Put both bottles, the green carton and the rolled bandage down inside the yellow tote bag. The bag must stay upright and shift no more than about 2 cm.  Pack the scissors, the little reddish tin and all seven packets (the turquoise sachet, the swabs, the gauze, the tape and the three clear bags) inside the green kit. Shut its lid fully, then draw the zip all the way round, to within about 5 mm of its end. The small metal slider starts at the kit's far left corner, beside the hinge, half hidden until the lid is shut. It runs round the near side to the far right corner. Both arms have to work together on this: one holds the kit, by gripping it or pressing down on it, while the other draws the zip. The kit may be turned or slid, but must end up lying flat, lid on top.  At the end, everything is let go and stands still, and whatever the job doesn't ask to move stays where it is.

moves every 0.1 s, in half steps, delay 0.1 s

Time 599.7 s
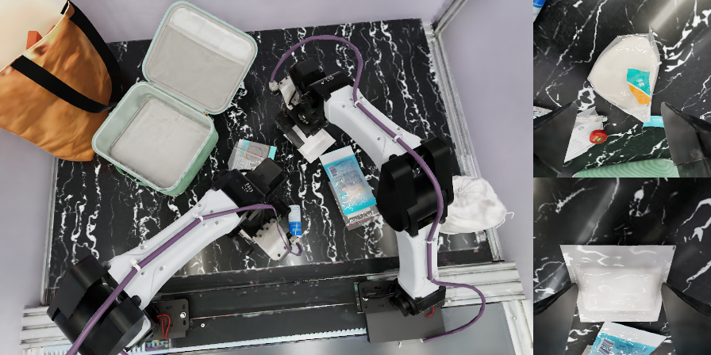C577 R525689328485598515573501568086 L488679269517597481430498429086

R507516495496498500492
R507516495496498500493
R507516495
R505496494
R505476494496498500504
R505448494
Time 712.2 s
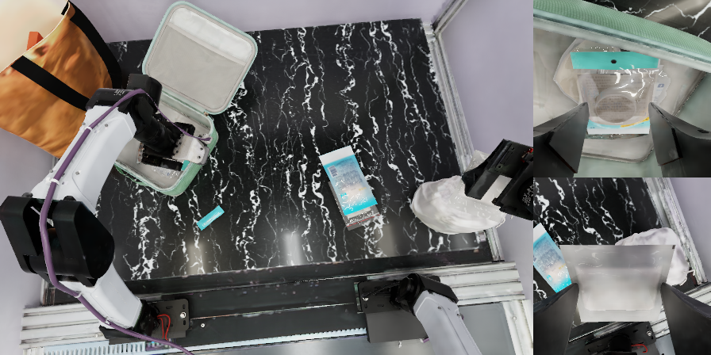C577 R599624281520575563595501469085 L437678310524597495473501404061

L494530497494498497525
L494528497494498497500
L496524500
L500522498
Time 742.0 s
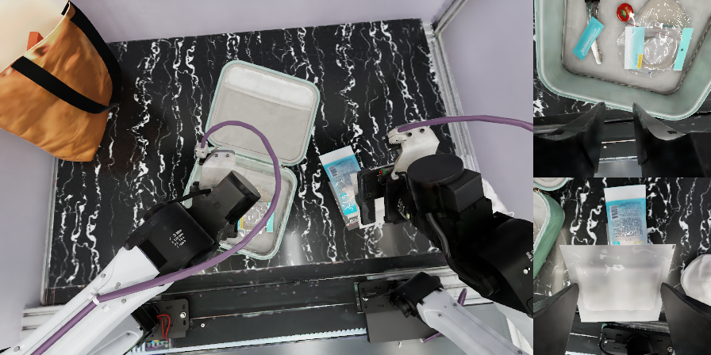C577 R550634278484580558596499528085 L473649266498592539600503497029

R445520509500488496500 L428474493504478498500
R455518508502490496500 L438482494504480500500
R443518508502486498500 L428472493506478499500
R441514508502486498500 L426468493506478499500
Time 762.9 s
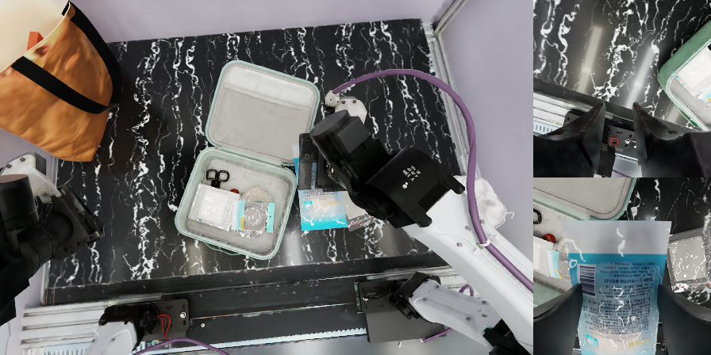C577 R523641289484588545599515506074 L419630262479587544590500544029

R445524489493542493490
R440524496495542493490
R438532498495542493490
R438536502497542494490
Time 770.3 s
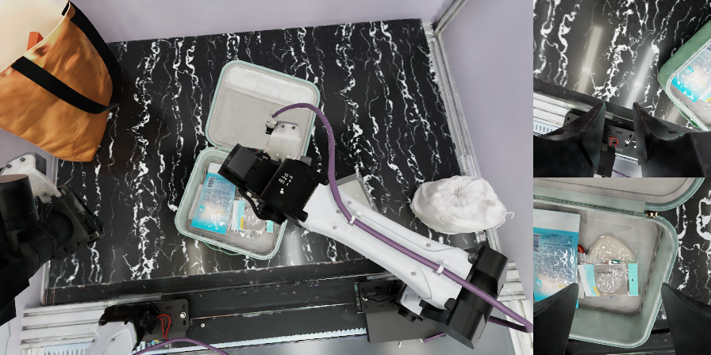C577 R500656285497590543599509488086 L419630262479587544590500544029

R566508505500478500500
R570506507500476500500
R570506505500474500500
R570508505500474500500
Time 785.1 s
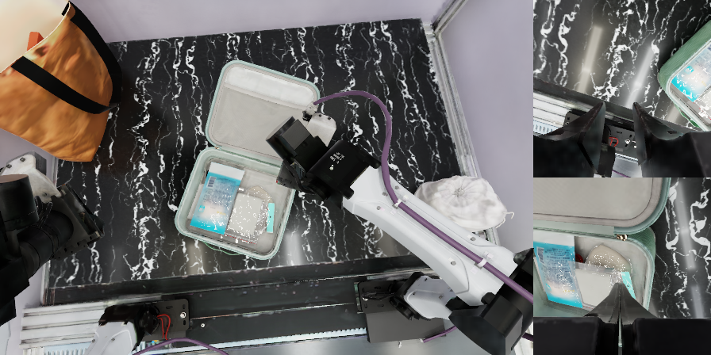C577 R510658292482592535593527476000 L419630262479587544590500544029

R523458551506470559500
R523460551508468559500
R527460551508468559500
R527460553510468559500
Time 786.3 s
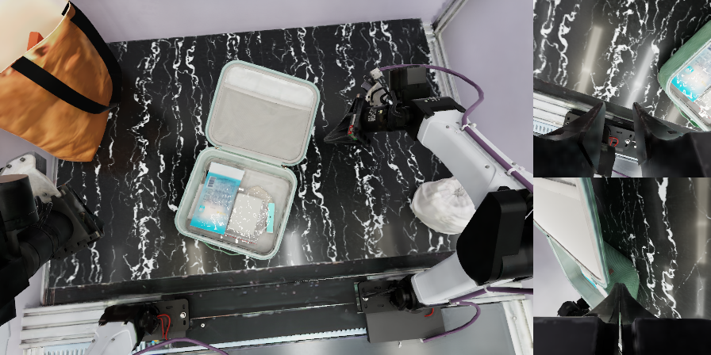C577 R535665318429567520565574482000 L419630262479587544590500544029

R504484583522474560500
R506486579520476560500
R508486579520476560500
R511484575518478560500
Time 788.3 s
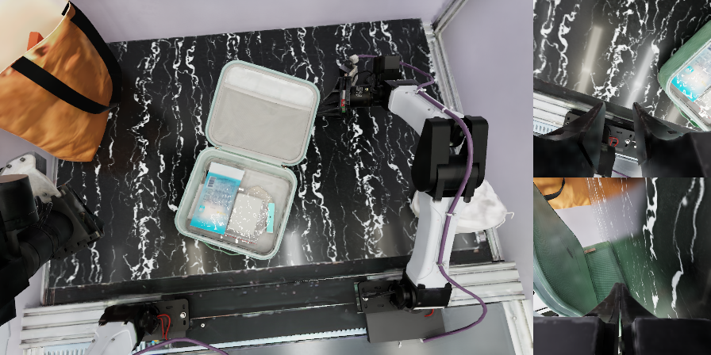C577 R529681342406531510530595487000 L419630262479587544590500544029

R494426503519494516500
R496426502519492516500
R496426502519492516500
R496426502519492516500
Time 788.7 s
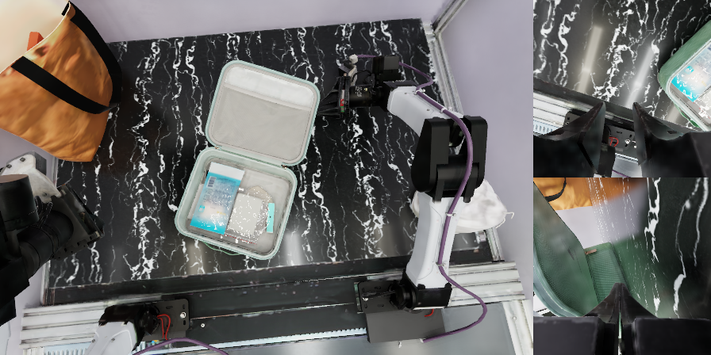C577 R528681343406531511529595487000 L419630262479587544590500544029

R496430502517492514500
R496444500515492514500
R498468496507494511500
R498492496503496506500
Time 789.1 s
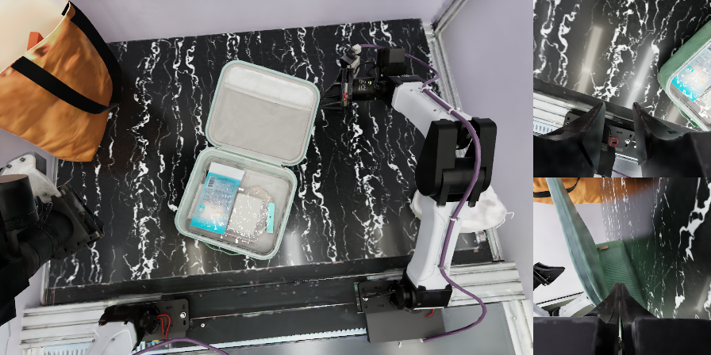C577 R528672343404526511525597495000 L419630262479587544590500544029

R500506498
R500510498
R502512500
R502512500
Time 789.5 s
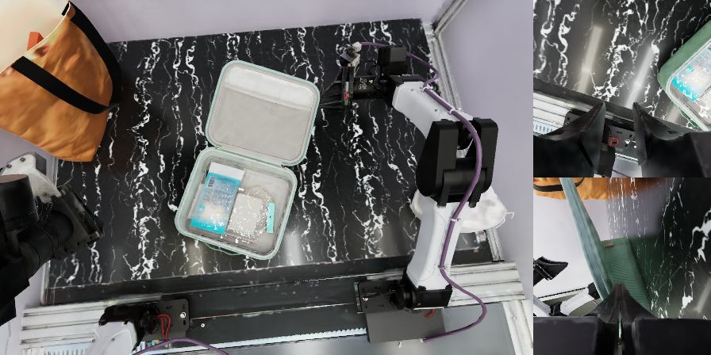C577 R528670343403523510523597497000 L419630262479587544590500544029

R502512500
R500510500
R500510500
R500510500
R500510500
R500510500
R500510500
R502510500
R500510500
R500510500
R500508500
R502508500
R502506500
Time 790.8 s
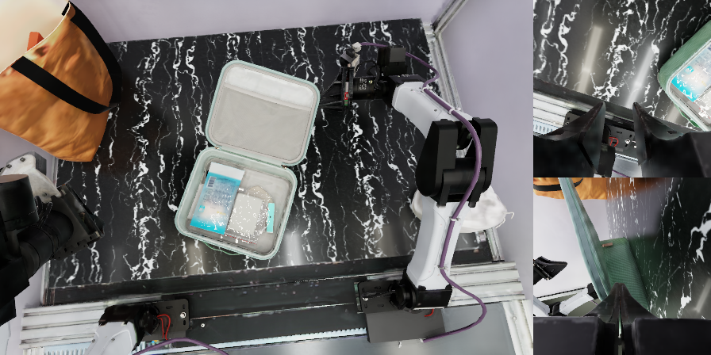C577 R528671343403523510523597497000 L419630262479587544590500544029

R500474496
R499444494498498498500
R497416490
R497388488500498498500
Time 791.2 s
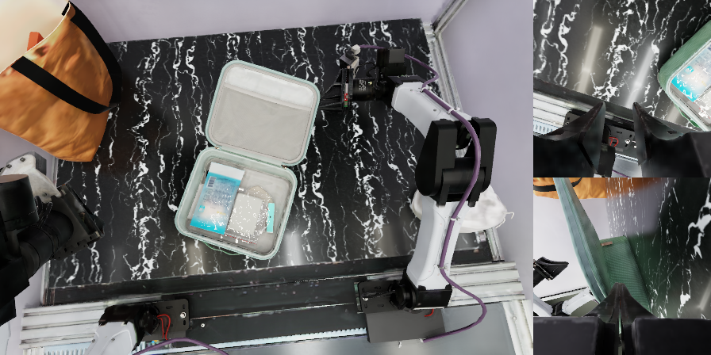C577 R528671342403524508523597493000 L419630262479587544590500544029

R494366483506496499500
R490350479510494499500
R487348471514494499500
R482352458512492501500
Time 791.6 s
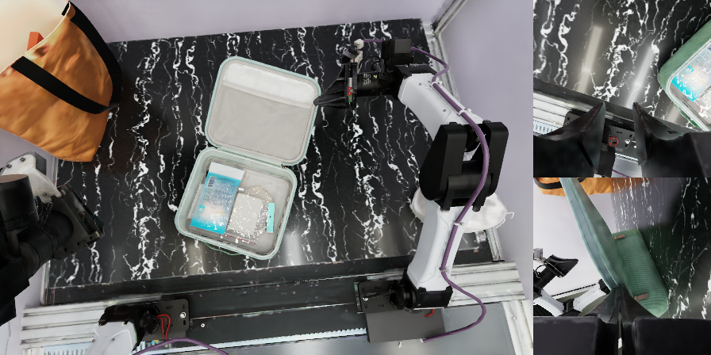C577 R528661340404525507525596490000 L419630262479587544590500544029

R479360446510490501500
R476368439510488503500
R475376431508486503500
R473380425508486503500
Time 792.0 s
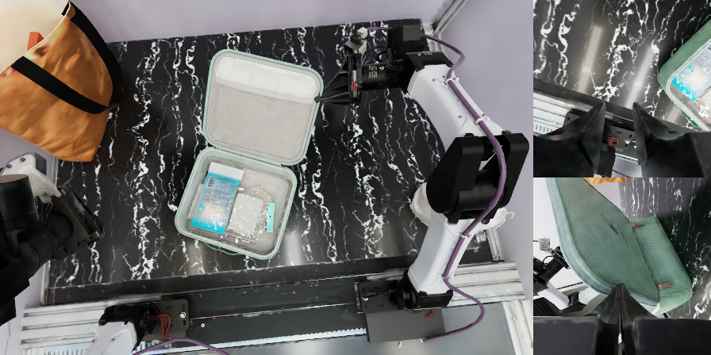C577 R526648334404526504526596492000 L419630262479587544590500544029

R474386421507490495500
R474392419507496487500
R476406419507506473500
R480424422502514462500
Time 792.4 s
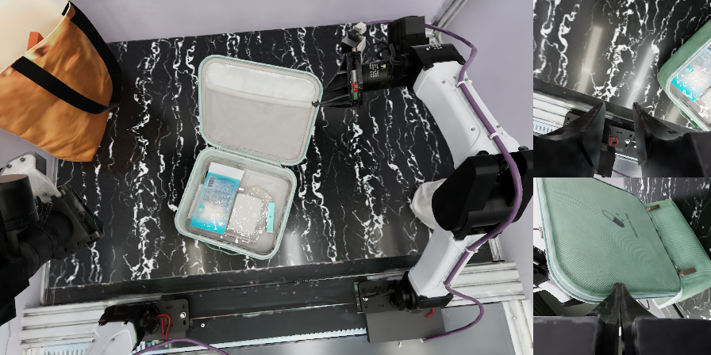C577 R522636325405530500530595495000 L419630262479587544590500544029

R481440426496520455500
R483454432495524451500
R477468427492516459500
R473476423493508467500
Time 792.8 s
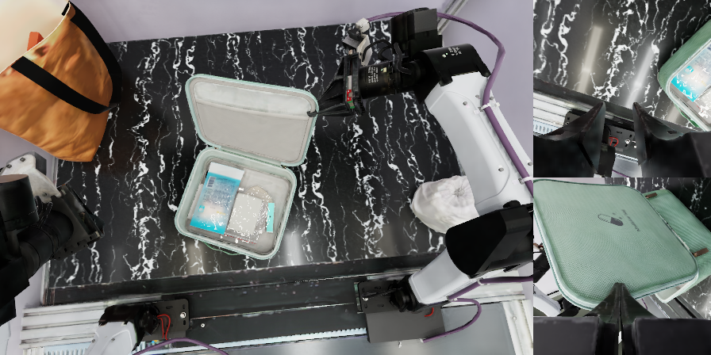C577 R518627316412548507548588496000 L419630262479587544590500544029

R466484416492496479500
R462488412493490487500
R459492409495490487500
R457492409496494483500
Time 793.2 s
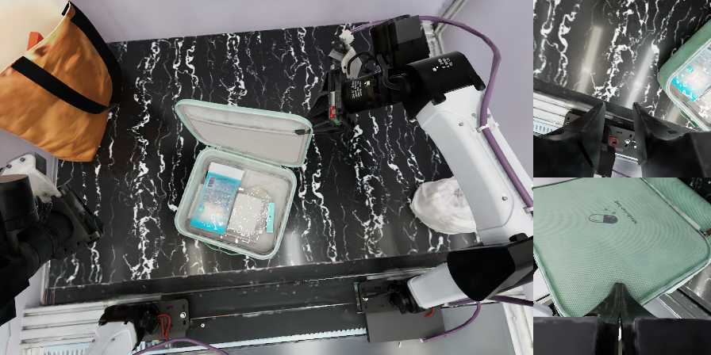C577 R512626307418557504556582495000 L419630262479587544590500544029

R456494413499506472500
R456496417500516464500
R461508424498526456500
R466520434497532453500
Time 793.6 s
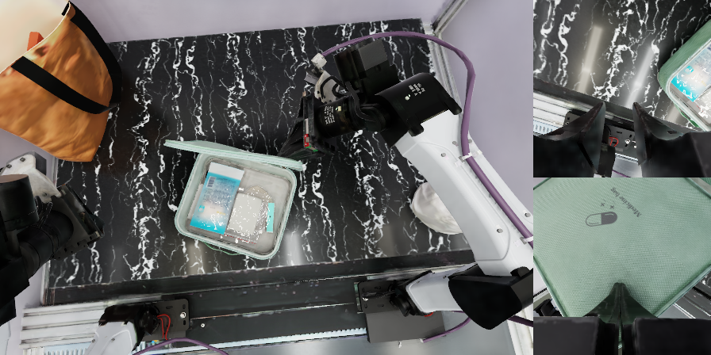C577 R502628292426567499567574497000 L419630262479587544590500544029

R473538447495538451500
R478550458493542449500
R483556468493544449500
R484562474493546449500
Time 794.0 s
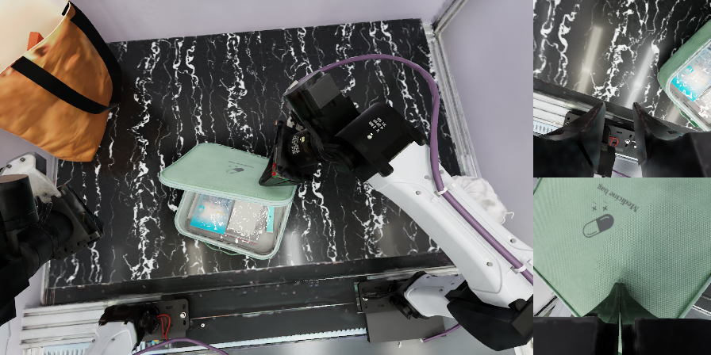C577 R495633281443582504581557489000 L419630262479587544590500544029

R483566488491548451500 L516512518496506500500
R482564496490548455500 L532524537494510499500
R485554507492550457500 L549534557492514499500
R491550509494550459500 L555538570494514499500
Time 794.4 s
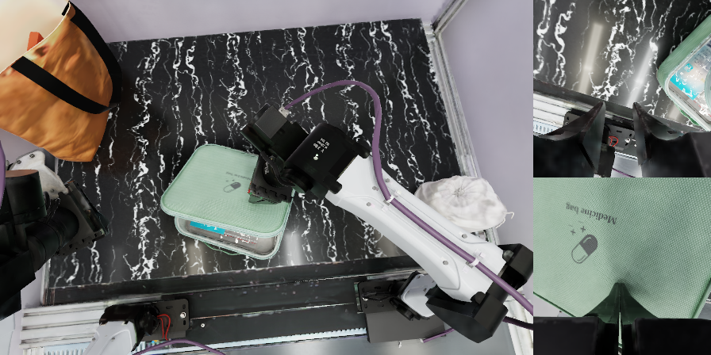C577 R490644276464593504589535472000 L421632264481589541592501540029

R504546517492548463540 L555534574496512500500
R518546518489546467540 L555530576498510500500
R524532518490538475540 L542518562
R538532526488538481538 L540508562504506498500
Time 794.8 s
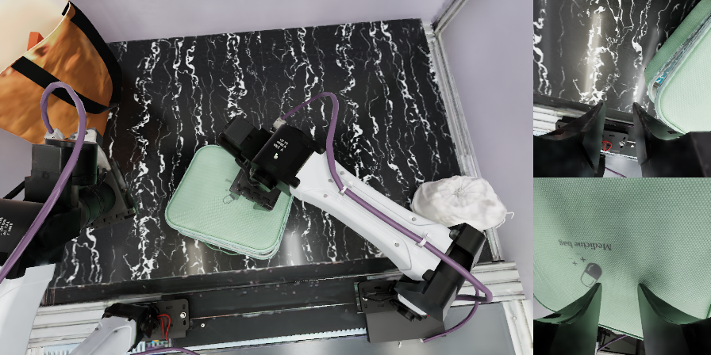C577 R488654277481598502587518455040 L430640272485592535595504531029

R551534535486540483534 L538502562504506498500
R564542546481544484521 L545502569502510498500
R572558545476546482500 L553510572500512498500
R556558522477534484500 L559512572498514496500
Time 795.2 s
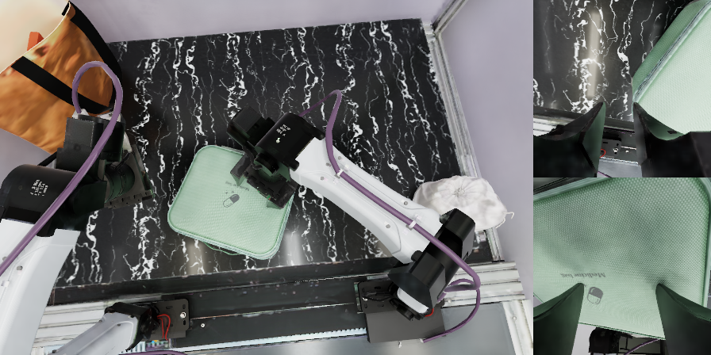C577 R493658283487599499579510440075 L436642281487593534596504526029

R536550504483522488500 L561512572498516496500
R517538492491512493500 L565510573497516494500
R509530493496508496500 L566514569497516494500
R504522496498506496500 L564518565495518493500
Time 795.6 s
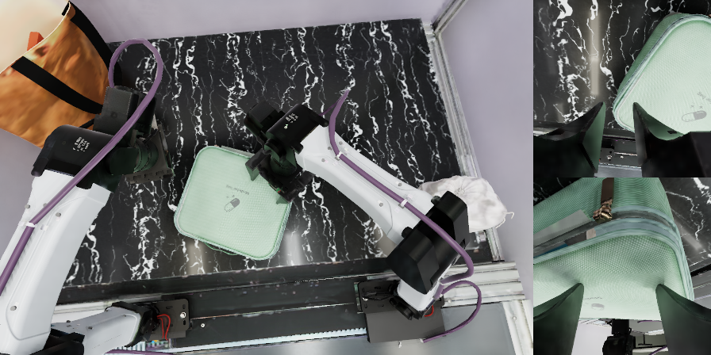C577 R498666285491599492573501432075 L444645292489594531598505520029

R506516497498506496500 L561520558492520495500
R516528498499506490500 L561526558492520495500
R524540498500506484500 L561530554490522495500
R530550499498506480500 L560540548488522495500
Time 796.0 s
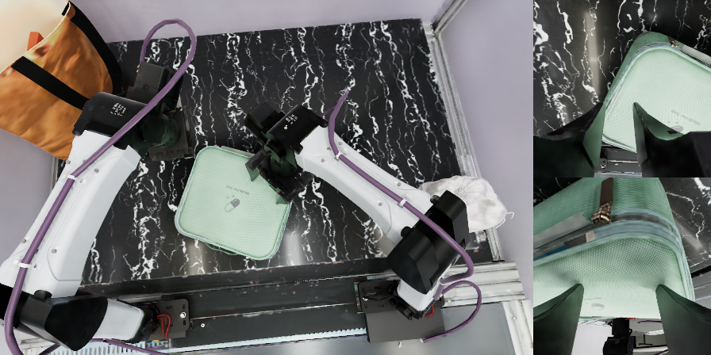C577 R498666285491599492573501432075 L452650303493595529599503513029

R536560498498506476500 L558546546488522497500
R536560498498506476500 L542532524490518497500
R541568496497506472500 L536530520490516497500
R545574496497504470500 L533526515490516497500
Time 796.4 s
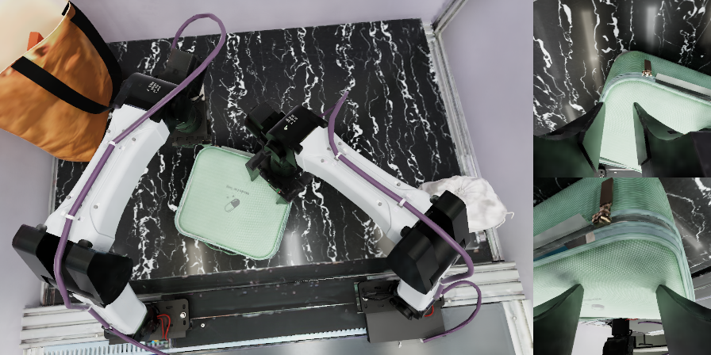C577 R498667285491599492573501432075 L459657310496597525600503505029

R549578497495504467500 L534524523492516497500
R549578497495504467500 L527524511492514497500
R551582495495504465500 L524524500490512499500
R551586493495504465500 L520516498492512499500
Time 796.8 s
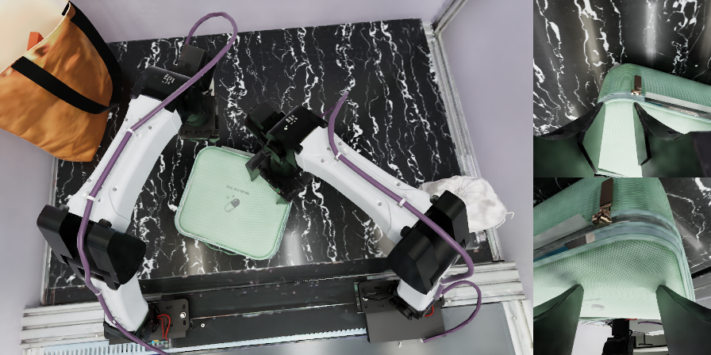C577 R498667285491599492573501432075 L462662315498597524600502501029

R551588493493504465500 L522512504494512497500
R553588493494504463500 L522514502492512499500
R555590491494504463500 L520514500492510499500
R555592491494504463500 L518514500492510499500
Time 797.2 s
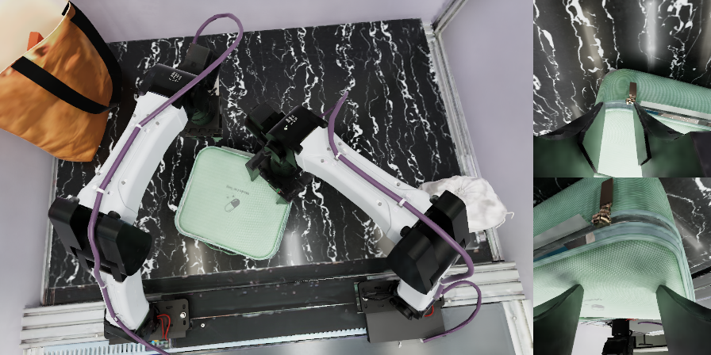C577 R498667285491599492573501432075 L464664317499597523600502498029

R555594491494504463500 L519514496492510499500
R557596492492504461500 L517512496492510497500
R557596490492504461500 L515506493494508497500
R557596490492504461500 L513502491494506499500
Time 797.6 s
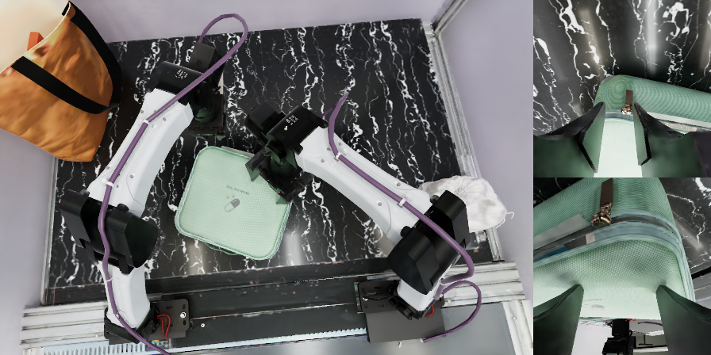C577 R498667285491599492573501432075 L465666319499598521600502496029

R555596491492504461500 L511500489494506499500
R557596492492504461500 L511500491496506500500
R555596491492504461500 L509502489494506499500
R555596491492504461500 L507502487494506499500
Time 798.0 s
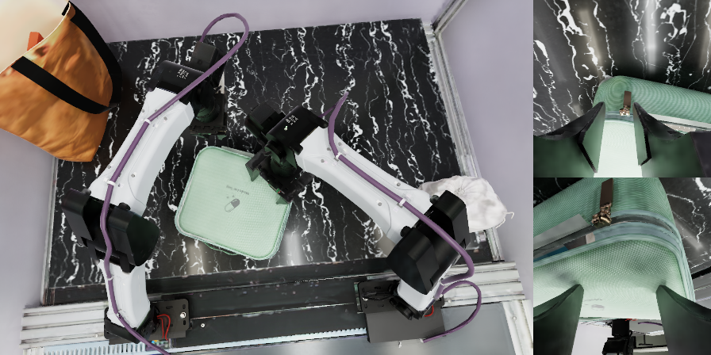C577 R498667285491599492573501432075 L466666319500598521600501496029

R555596491494504463500 L507502489494504499500
R555596493494504463500 L505500492
R555596493494504461500 L502500496
R555596491492504461500
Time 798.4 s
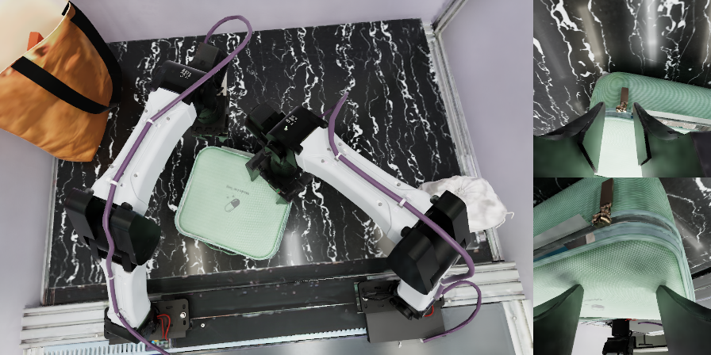C577 R498667285490599492573501432075 L467666317500598519600501494029

R557596490492504461500
R555594491492504461500
R555596491492504461500
R555596491492504461500 L500512500
R555596493494504463500 L500522500
R555596493494504463500 L500530500
R555596493492504461500 L500528502
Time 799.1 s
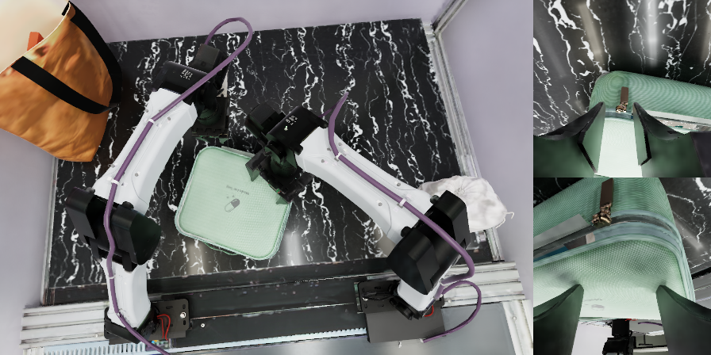C577 R498667285490599492573501432075 L467668316500599517600501494029

R555596489492504461500 L502520504506500499500
R555594489492504461500 L502516504508500497500
R555596491492504461500 L502512500508500497500
R555596493492504461500 L504500500510500497500
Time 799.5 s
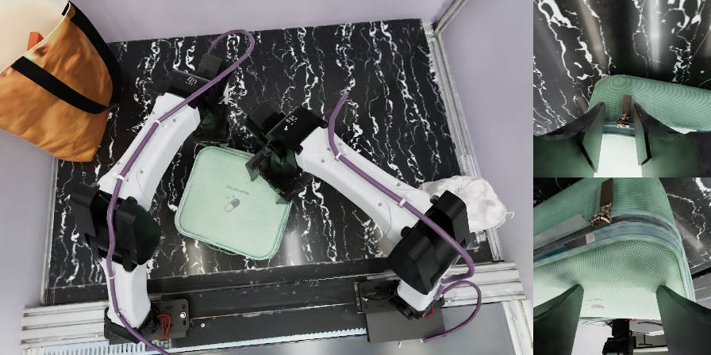C577 R498667285490599492573501432075 L466674315499599515600502493029

R555596493494504461500 L502488498508500497500
R555594493494504463500 L502480496508500497500
R555594493494504461500 L502480496506498497500
R555596493492504461500 L502480496506498499484
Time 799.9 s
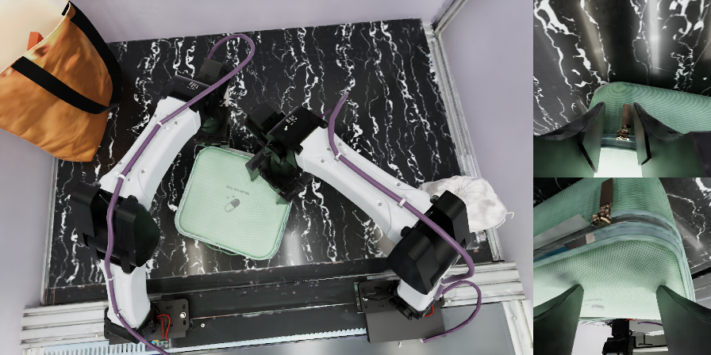C577 R498667285490599492573501432075 L466676316499599517600502493029

R555596491492504461500 L502478496504498498484
R555594493494504461500 L503478494504500498489
R555594493494504461500 L503478494
R555596493494504461500 L503480494
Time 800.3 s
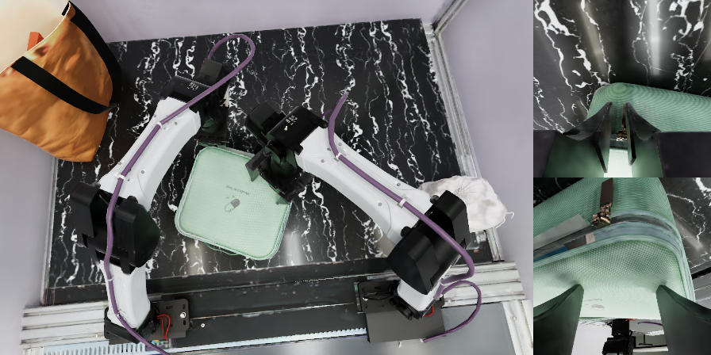C577 R498667285490599492573501432075 L466676316499598517600502493014

R555596493494504461500 L503482494
R555594493494504461500 L500488496
R555594493494504461500 L498498498
R555596493492504461500
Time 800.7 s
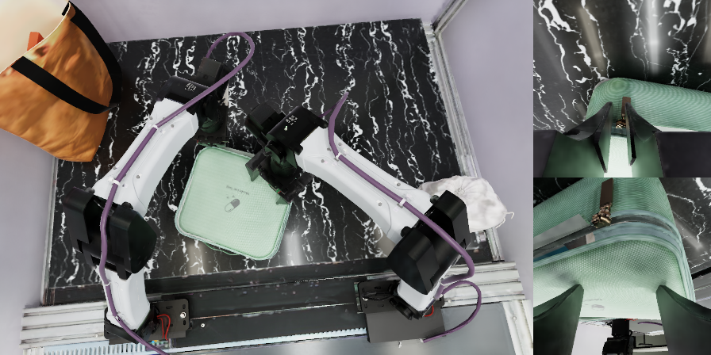C577 R498667285490599492573501432075 L467673315500598519600501493014

R555594493494504461500 L498504498
R555594493494504461500
R555596493494504461500
R555596493494504461500
R555596493494504461500
R555594493492504461500 L493504493492484499500
R555594493492504461500 L485504486486470501500
R555596493494504461500 L479504488482458500500
R555594493494504461500 L475504487480452500500
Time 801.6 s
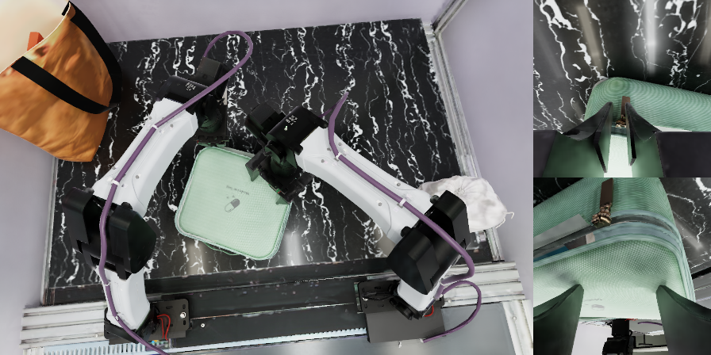C577 R498667285490599492573501432075 L467672315500598519600501499014

R555596493494504461500 L471514491478448500500
R555596493494504461500 L466524495480444500500
R555594493494504461500 L467528493480444500500
R555596493492504461500 L465526488482444502500
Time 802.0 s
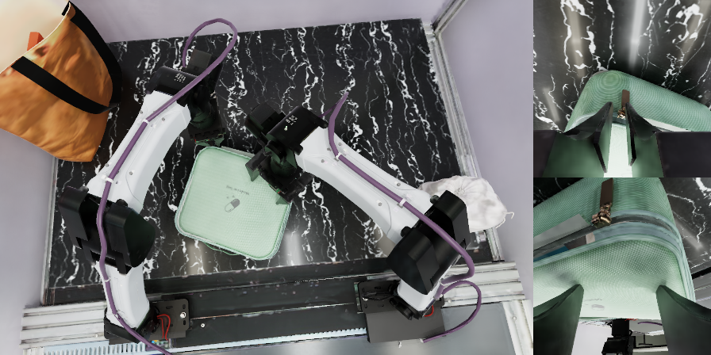C577 R498667285490599492573501432075 L465670315499599515598497522014

R555596493492504461500 L464526482480444502500
R555596493494504461500 L464526478478444502500
R555594493494504461500 L464526474478444500500
R555596493494504461500 L466526475478444498500
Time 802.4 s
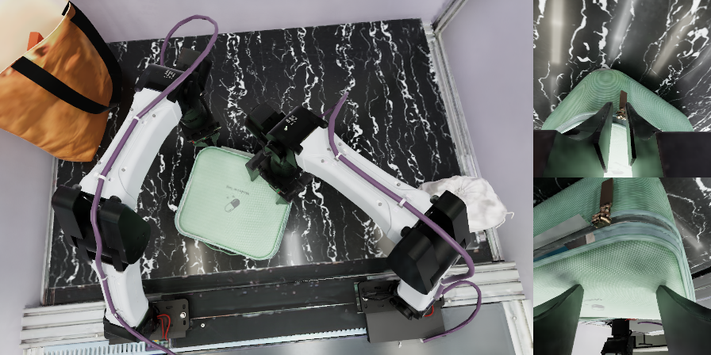C577 R498667285490599492573501432075 L462670315499599511589496546014

R555596493494504461500 L468524477478444498500
R555596493494504461500 L470518477482444496500
R555596493494504461500 L470512477484444496500
R555596493492504461500 L468510475488444497500
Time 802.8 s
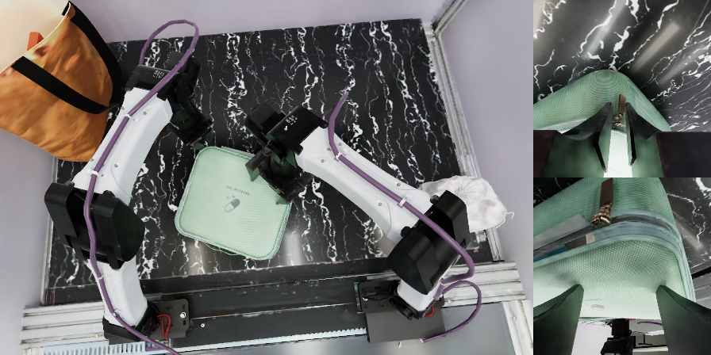C577 R498667285490599492573501432075 L458673314499600505574497568014

R555596493492506461500 L471504467490444497500
R555596493492506461500 L473500463494444497500
R555596493494506461500 L478496460496450498500
R555596493494506461500 L482494460498458498500
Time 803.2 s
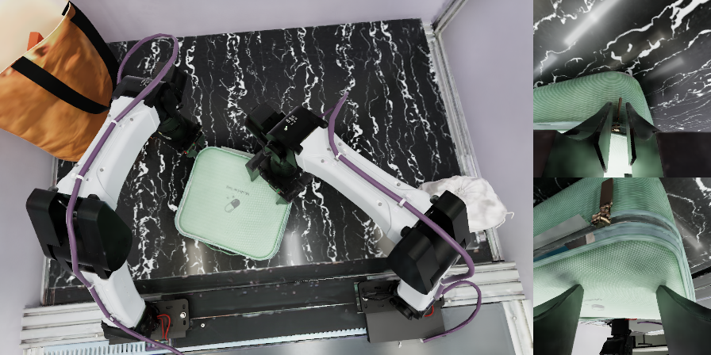C577 R498667285490599492573501432075 L453674309499600501553500585014

R555596493494506461500 L489494469498470498500
R555594493494506461500 L495496473498482498500
R555596493494506461500 L496498476496490498500
R555596493492506461500 L497498474494496497500
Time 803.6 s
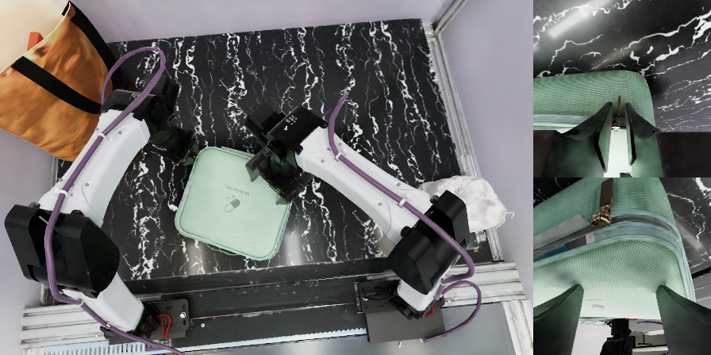C577 R498667285490599492573501432075 L451673305499600502539499592014

R555596493492506461500 L495498469492498499500
R557594492492506461500 L495498467490500499500
R555594493494506461500 L496500463490502499500
R555596493494506461500 L496500463490502499500
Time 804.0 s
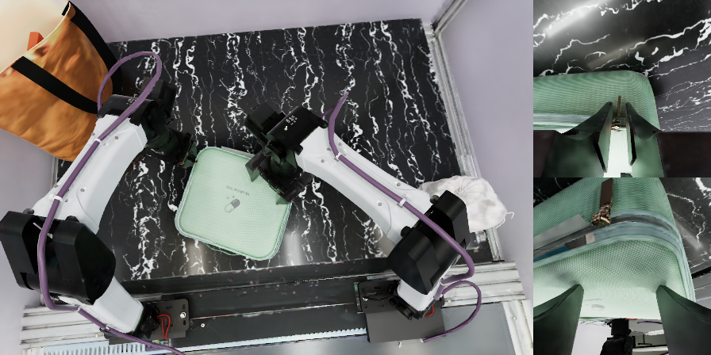C577 R498667285490599492573501432075 L450673303498600502536498593014

R555596493494506461500 L497500466490502499500
R555596493494506461500 L499500474490502497500
R555596493494506461500 L500500480492504497500
R557596494492506461500 L502500482492504497500
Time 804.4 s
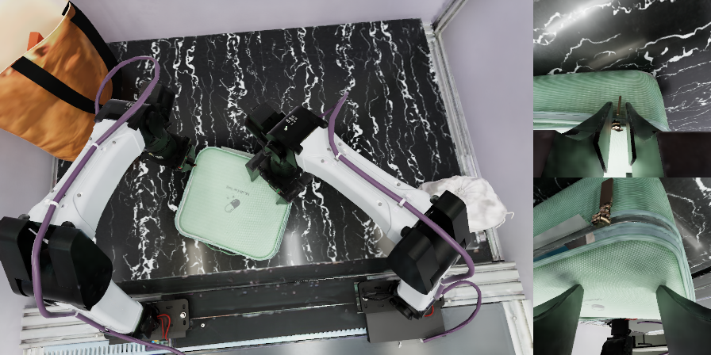C577 R498667285490599492573501432075 L450673301498600501536499593014

R557596492492506461500 L502500482492504497500
R557596492492506461500 L502500484492504497500
R555596491494504461500 L502500484492504497500
R555596491494506461500 L504500484492504497500
R555596491492506461500 L503500486492504497500
R557596492492506461500 L503500490494502497500
R557596492492506461500 L503500494
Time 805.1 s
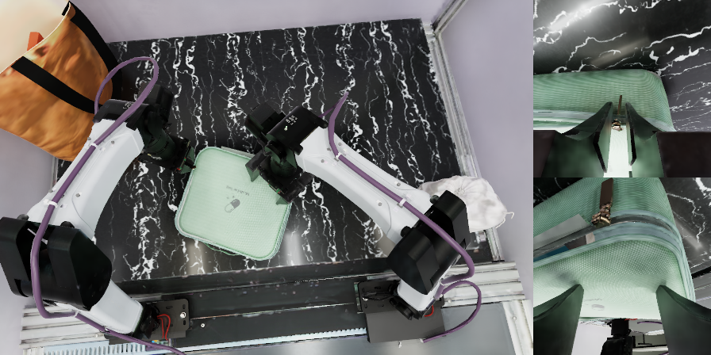C577 R498667285490599492573501432075 L449673300499600499536501593014

R557596492492506461500 L504500496
R555596491492506461500 L504500498
R555596491494506461500 L504500500
R555596493494506461500
R555596493494506461500 L502500500500502500510
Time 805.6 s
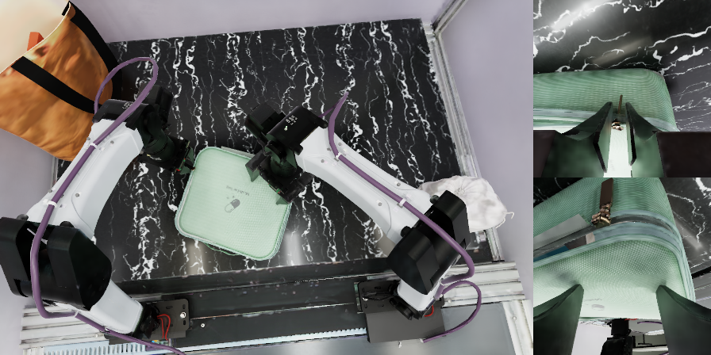C577 R498667285490599492573501432075 L449673299499600498536502593014

R557596492492506461500 L500500500500502500510
R557596492492506461500 L487474507500502500507
R557596492492506461500 L476448518
R557596492492506461500 L478448518505516494506
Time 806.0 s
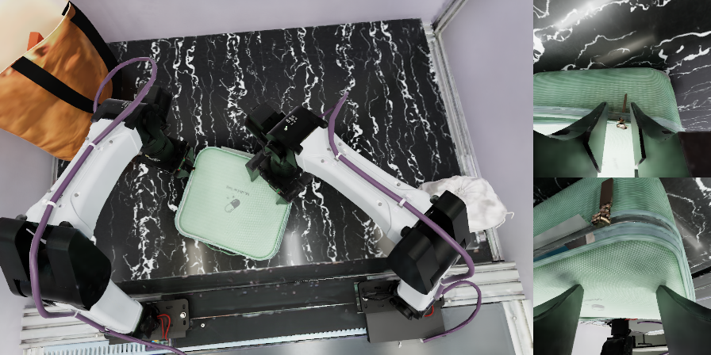C577 R498667285490599492573501432075 L449672298499600496538504593024

R555596491492506461500 L482464518507530493506
R555596491492504461500 L482486516507542491500
R555596491494504461500 L480494522511548493500
R555596493494506461500 L477496530515550493500
